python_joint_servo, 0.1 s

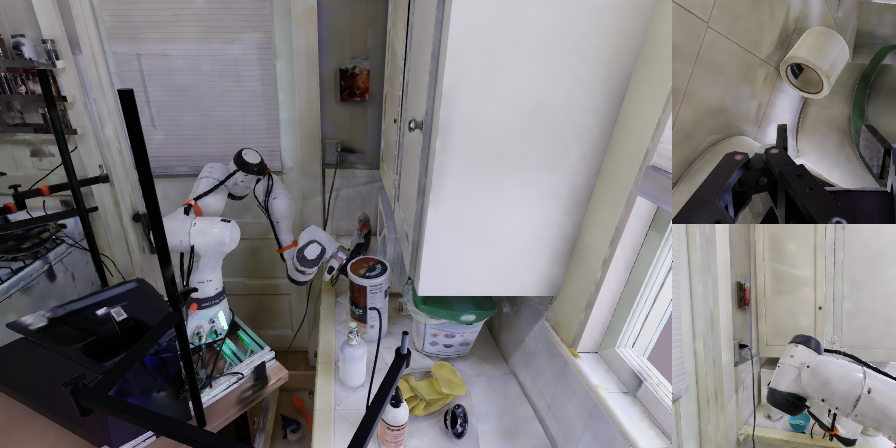R joints 47 67 -61 -146 14 205 153, 468 -339 83, 31 -81 -51, 35 -40 85, 58. Camera -361 -999 892, 60 65 -46, 73 -68 0
arm.servo_j([0.819, 1.176, -1.065, -2.555, 0.246, 3.570, 2.666])
arm.gripper.move(0.058)

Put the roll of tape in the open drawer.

arm.servo_j([0.728, 1.204, -1.045, -2.439, 0.251, 3.590, 2.574])
